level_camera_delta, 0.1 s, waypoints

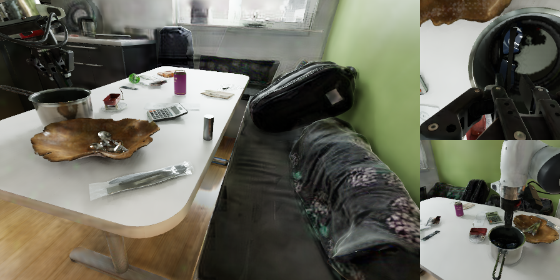R -455 185 659, 23 97 3, -97 23 -2, 25. Camera 331, 3 49 87, 100 -6 0

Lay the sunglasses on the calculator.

R502506513501501501499
